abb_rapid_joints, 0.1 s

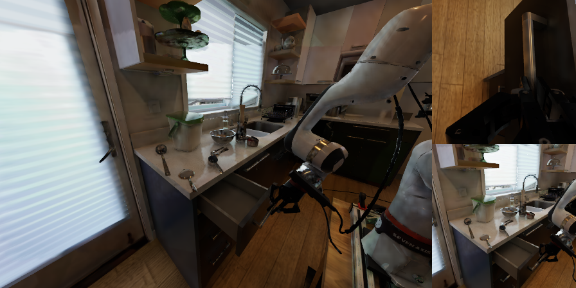R joints -4 -2 12 -167 119 145 -24, 343 124 -71, 39 57 -72, 89 -2 46, 14. Camera 234 582 377, 62 -69 -37, -74 -67 1
MoveAbsJ [-3.6,-2.5,12.3,-166.9,118.5,144.8,-24.0], vmax, fine, tool0;
g_MoveTo 13.9;

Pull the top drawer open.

MoveAbsJ [-2.9,-3.1,12.8,-167.4,116.1,146.1,-19.6], vmax, fine, tool0;
g_MoveTo 0.0;
